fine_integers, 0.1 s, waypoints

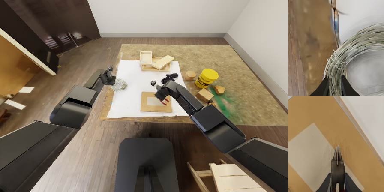R 543 -86 53, 20 22 -95, 77 -64 1, 16. L 676 288 31, 25 -3 -97, -10 -100 1, 14. Base. Camera 219 24 617, 50 0 -86, 0 -100 0
54328,-8554,5252,-27063,-12784,-4195,1588,67604,28760,3096,30958,-1481,3892,1432,0,0,0

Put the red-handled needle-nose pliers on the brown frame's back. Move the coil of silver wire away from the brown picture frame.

54533,-7355,4652,-26855,-13144,-4116,0,67605,28960,2296,30964,-1463,3818,0,-9,-10,4
